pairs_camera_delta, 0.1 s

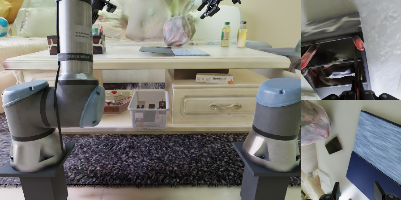R 256 -440 1069, -50 44 75, 12 89 -44, 56. L -334 -381 1122, -46 81 37, -15 34 -93, 6. Camera 277, -1 -94 -33

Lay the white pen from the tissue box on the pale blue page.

R: position x=+0 y=+0 z=+0 rotation rx=-0.1 ry=+0.0 rz=+0.0 grip=-1 | L: position x=-2 y=-3 z=-1 rotation rx=+0.1 ry=+0.0 rz=-0.1 grip=-5
